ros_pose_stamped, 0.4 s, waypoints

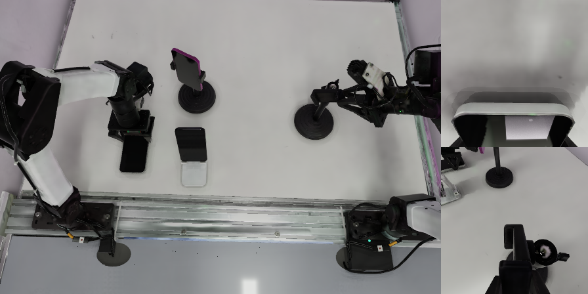R 251 -252 217, 35 70 -62, 89 -45 0, 25. L 227 273 14, -19 -1 -98, 0 -100 1, 71. Camera -143 17 886, 37 2 -93, 3 -100 -1
right_pose: {position: {x: 0.2509, y: -0.2525, z: 0.2171}, orientation: {x: -0.765, y: -0.472, z: -0.372, w: 0.230}}
right_gripper: {position: 0.0247}
left_pose: {position: {x: 0.2274, y: 0.2727, z: 0.0144}, orientation: {x: 0.995, y: 0.001, z: -0.095, w: 0.004}}
left_gripper: {position: 0.0713}

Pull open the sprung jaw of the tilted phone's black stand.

right_pose: {position: {x: 0.2508, y: -0.2524, z: 0.2170}, orientation: {x: -0.765, y: -0.473, z: -0.372, w: 0.230}}
right_gripper: {position: 0.0142}
left_pose: {position: {x: 0.2276, y: 0.2726, z: 0.0141}, orientation: {x: 0.996, y: 0.001, z: -0.095, w: 0.004}}
left_gripper: {position: 0.0950}
